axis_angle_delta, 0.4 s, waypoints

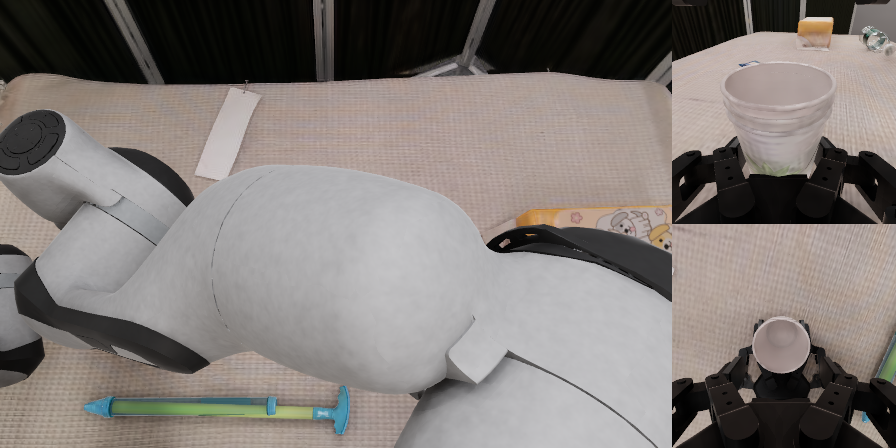R 357 266 153, -1 1 -100, -94 -33 1, 70. L 363 252 38, 32 -88 -34, -94 -33 0, 55. Camera 158 -18 852, 36 3 -93, 7 -100 0

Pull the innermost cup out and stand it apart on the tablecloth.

right position: 0.3 -0.5 -3.9; rotation: -0.52 -0.74 0.43 0.9
left position: 0.0 0.0 0.0; rotation: 0.04 0.22 -0.97 0.2; gripper: 5.5
